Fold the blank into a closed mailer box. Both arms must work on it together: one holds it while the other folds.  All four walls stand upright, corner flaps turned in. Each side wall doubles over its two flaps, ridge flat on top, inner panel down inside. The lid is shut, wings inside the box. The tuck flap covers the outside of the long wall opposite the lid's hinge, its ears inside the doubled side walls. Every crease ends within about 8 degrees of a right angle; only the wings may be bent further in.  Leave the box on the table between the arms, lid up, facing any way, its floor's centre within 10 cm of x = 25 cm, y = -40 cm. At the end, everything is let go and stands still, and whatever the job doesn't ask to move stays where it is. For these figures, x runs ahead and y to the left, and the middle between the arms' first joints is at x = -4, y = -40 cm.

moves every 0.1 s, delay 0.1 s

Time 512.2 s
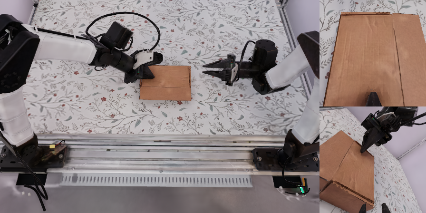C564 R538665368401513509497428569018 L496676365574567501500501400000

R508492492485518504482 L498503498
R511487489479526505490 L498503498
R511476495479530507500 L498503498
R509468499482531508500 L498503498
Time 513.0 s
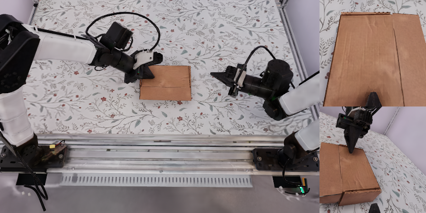C564 R543659359412516544535458584000 L496676365575567501500501400000

R505504501477528505500 L499503499
R505513504478525502500 L499503499
R505515502479524501500 L499502499
R502509500482522502500 L499502499
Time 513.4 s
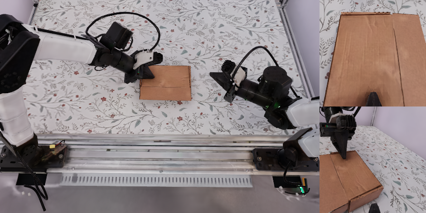C564 R542658357422523559554476581000 L496676365575567501500501400000

R499502500485522503500 L499502499
R497499501487522504500 L499502499
R495496503488522504500 L499502499
R491493500485527505500 L499502499
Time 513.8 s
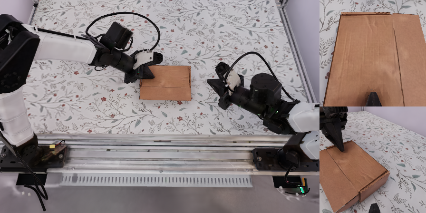C564 R540662353432534565566489574000 L496676365575567501500501400000

R487492497482531507500 L499502499
R488491497482530507500 L499502499
R495496499484529505500 L499502499
R503504501485528502500 L499502499
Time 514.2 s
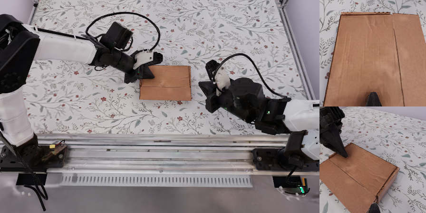C564 R533660349443542571579504561000 L496676365575567501500501400000

R502506499486525501500 L499502499
R498502496487523502500 L499502499
R497498496488522503500 L499502499
R497498496489521503500 L499502499
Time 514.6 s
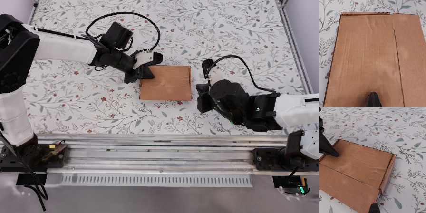C564 R531662348458553574590512542000 L496676365575567501500501400000

R497499495489521503500 L499502499
R490503494487523502500 L499502499
R482505492485525503500 L499502499
R467512499486523502500 L499502499
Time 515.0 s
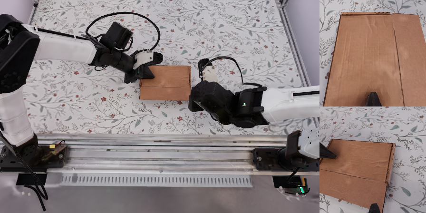C564 R527663346469562572595520523000 L496676365575567501500501400000

R460519506488521502500 L499502499
R468522509493515500500 L499502499
R476520508497510500500 L499502499
R490508504500505500500 L499502499
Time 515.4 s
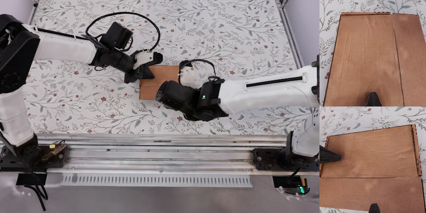C564 R514671347481571568597523503000 L496676365575567501500501400000

R494497502 L499502499
R495490502 L499502499
R495489502 L499502499
R495489502 L499502499
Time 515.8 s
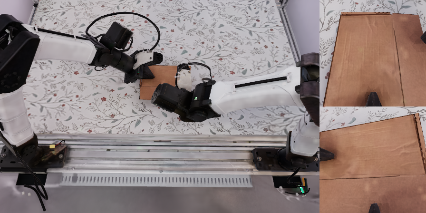C564 R513674347483572567597523500000 L496676365575567501500501400000

R496489502 L499502499
R497491501 L499502499
R499494501 L499502499
R502497500 L499502499
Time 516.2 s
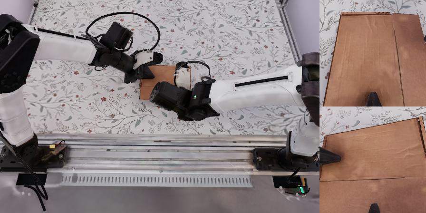C564 R511673348482571568597524500000 L496676365575567501500501400000

R502497500 L499502499
R501498501 L499502499
R500498501 L499502499
L499502499
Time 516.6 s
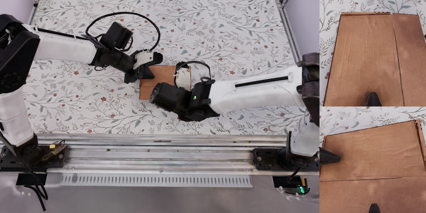C564 R512672348483571569597523500000 L496676365575567501500501400000

L499502499
L499502499
L499502499
R497503498500499499500 L499502499
R494508497501499498500 L499502499
R495511498 L499502499
R497516499 L499502499
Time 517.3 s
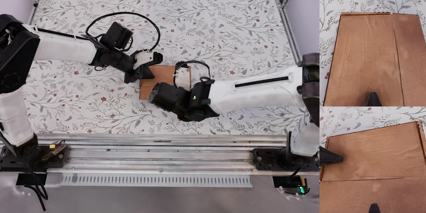C564 R511672347483570569597523501000 L496676365575567501500501400000

R500518501502500498500 L498502499
R500516502503500499500 L499502499
R501516502504501499500 L499502499
R503518501505501499500 L499502499
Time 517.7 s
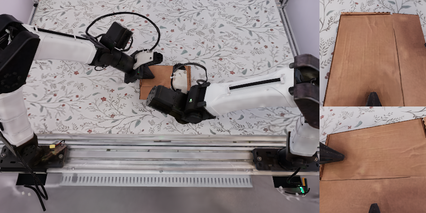C564 R509674348483569571597523501000 L496676365575567501500501400000

R505520501505501498500 L499502499
R506521501506501498500 L499502499
R505519503506501498500 L499502499
R504518504506501498500 L499502499
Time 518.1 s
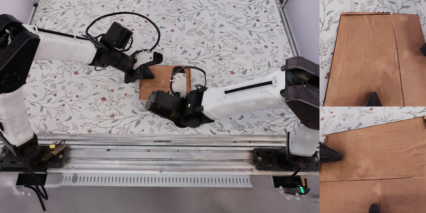C564 R509676348484565574597523501000 L496676365575567501500501400000

R504517504506501498500 L499502499
R505517504506501498500 L499502499
R506515503504501497500 L499502499
R506513501503500497500 L498502499
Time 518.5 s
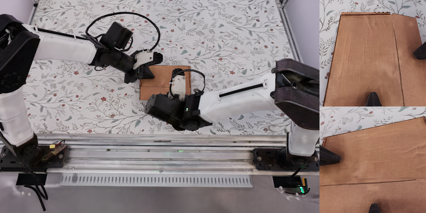C564 R509678349484561578597524501000 L496676365575567501500501400000

R506511500501500497500 L499502499
R506510500 L499502499
R506511499500499497500 L499502499
R506511499500499497500 L499502499
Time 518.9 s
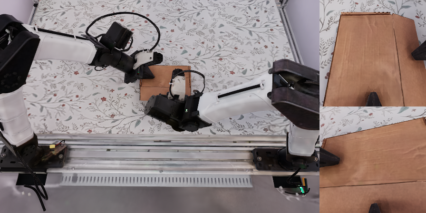C564 R509679350484560579597524501000 L496676365575567501500501400000

R506511499500499497500 L499502499
R504508499 L499502499
R502504500 L499502499
L499502499
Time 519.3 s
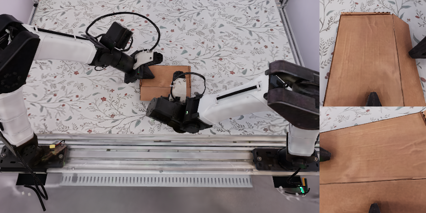C564 R510681349486560578598522501000 L496676365575567501500501400000

L499502499
L499502499
L499502499
R501502502502501500500 L499502499
R501504504503501500500 L499502499
R501506506505502500500 L499502499
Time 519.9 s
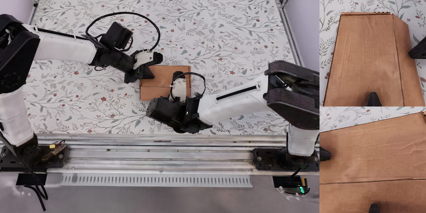C564 R510682350485560579598522502000 L496676365575567501500501400000

R501506506506502500500 L499502499
R500505507506502500500 L499502499
R500503507506501500500 L499502499
R499502507506501501500 L499502499
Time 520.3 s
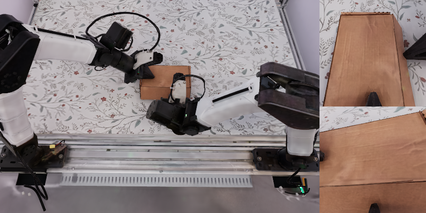C564 R511684351487556582598521501000 L496676365575567501500501400000

R499501508507501501500 L499502499
R499501508507502501500 L499502499
R499501508506502501500 L499502499
R499500508505502501500 L499502499
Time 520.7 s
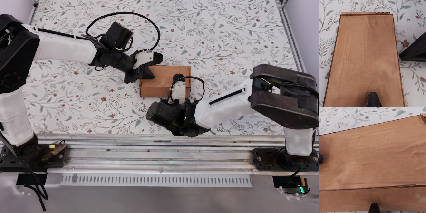C564 R511685353487551585598521502000 L496676365575567501500501400000

R500499508505502501500 L499502499
R500499506504501500500 L499502499
R500499504 L499502499
R501499503 L499502499
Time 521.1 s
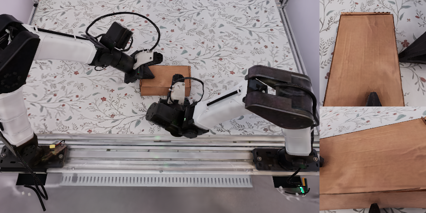C564 R510685354487548587598521502000 L496676365575567501500501400000

R501500503 L499502499
R501500503 L499502499
R501500502 L499502499
L499502499
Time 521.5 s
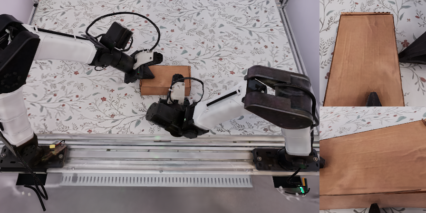C564 R510685354487547588598521503000 L496676365575567501500501400000

L499502499
L499502499
L499502499
L499502499
L499502499
L499502499
R500500502 L499502499
R500500503 L499502499
R500500505 L499502499
R500499506 L499502499
R500499506 L498502499
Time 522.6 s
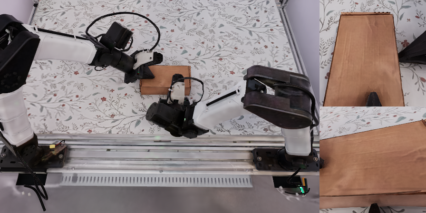C564 R510685354488546588598521503000 L496676365575567501500501400000

R499499505 L499502499
R499500504 L499502499
R499500503 L499502499
R499499503 L499502499
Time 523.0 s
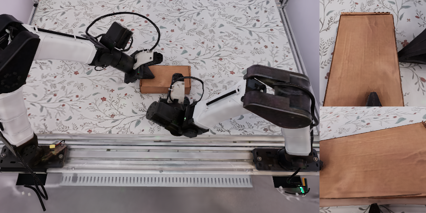C564 R510685355488546588598520503000 L496676365575567501500501400000

R499499503 L499502499
R499499504 L499502499
R499499503 L499502499
R499499503 L499502499
R499500502 L499502499
R498500501 L499502499
L499502499
